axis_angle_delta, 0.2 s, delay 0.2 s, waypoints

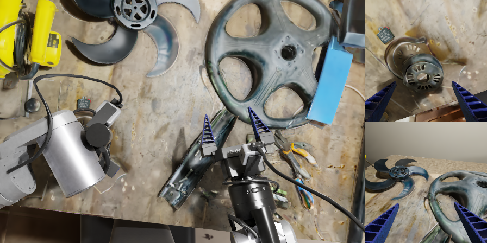R 333 -217 154, 95 16 -28, 16 -99 -1, 103. L 257 107 85, 0 -1 -100, -61 -80 1, 103. Camera 297 3 861, 3 -16 -99, -1 -99 16

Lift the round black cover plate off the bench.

left position: -0.1 -0.1 -4.2; rotation: 0.01 0.25 -0.97 0.2
